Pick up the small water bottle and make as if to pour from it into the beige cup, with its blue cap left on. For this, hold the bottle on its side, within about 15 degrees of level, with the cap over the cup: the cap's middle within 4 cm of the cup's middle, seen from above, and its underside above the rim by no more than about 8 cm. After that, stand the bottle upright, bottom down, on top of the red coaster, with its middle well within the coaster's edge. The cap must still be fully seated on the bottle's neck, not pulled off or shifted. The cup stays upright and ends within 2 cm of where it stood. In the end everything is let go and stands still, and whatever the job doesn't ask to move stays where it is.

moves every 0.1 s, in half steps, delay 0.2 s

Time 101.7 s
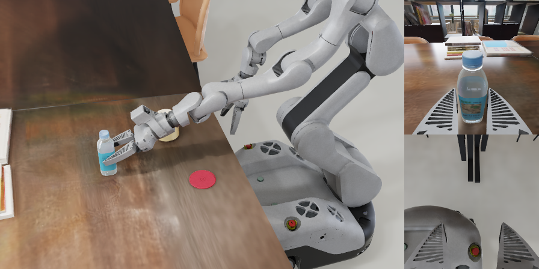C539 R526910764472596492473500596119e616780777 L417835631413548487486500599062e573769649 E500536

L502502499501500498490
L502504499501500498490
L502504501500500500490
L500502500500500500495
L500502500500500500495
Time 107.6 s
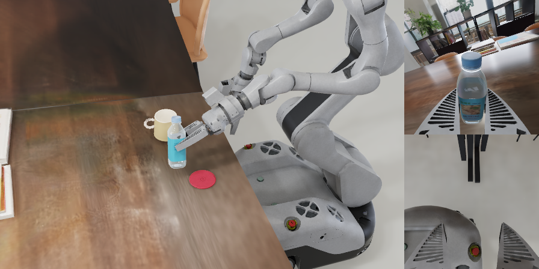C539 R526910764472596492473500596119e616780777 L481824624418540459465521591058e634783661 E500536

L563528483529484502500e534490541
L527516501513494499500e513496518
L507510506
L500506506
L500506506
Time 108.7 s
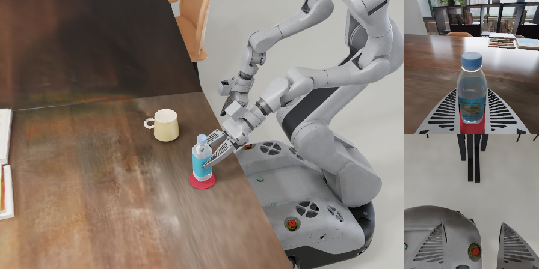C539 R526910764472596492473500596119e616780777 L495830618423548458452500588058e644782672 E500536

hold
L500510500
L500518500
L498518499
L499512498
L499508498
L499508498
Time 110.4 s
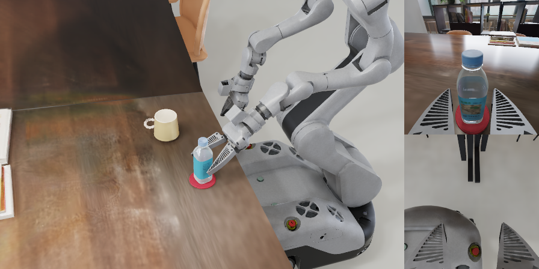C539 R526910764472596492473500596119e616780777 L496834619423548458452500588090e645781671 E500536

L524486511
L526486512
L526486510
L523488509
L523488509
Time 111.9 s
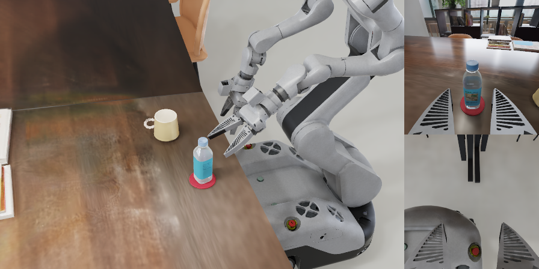C539 R526910764472596492473500596119e616780777 L509822626423547458452500588090e659775675 E500536

hold
hold
hold
hold
hold
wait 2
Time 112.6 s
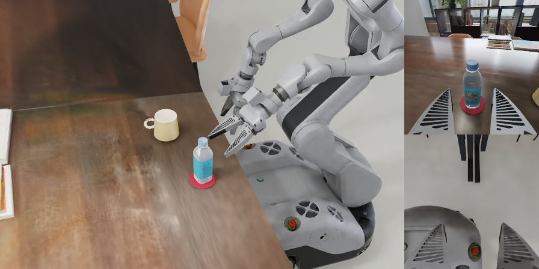C539 R526910764472596492473500596119e616780777 L509822626423548458452500588090e659775675 E500536

hold
hold
hold
hold
hold
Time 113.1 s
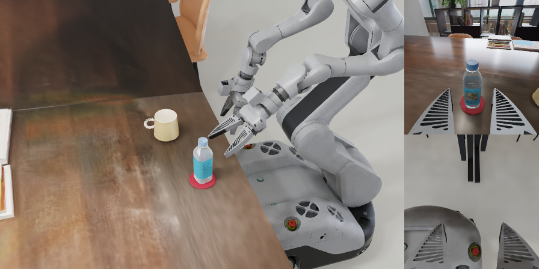C539 R526910764472596492473500596119e616780777 L509822626423548458452500588090e659775675 E500536

hold
hold
hold
hold
hold
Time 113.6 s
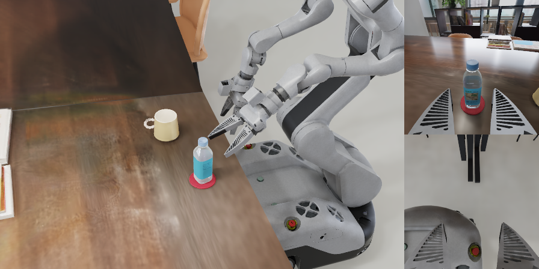C539 R526910764472596492473500596119e616780777 L509822626423548458452500588090e659775675 E500536

done
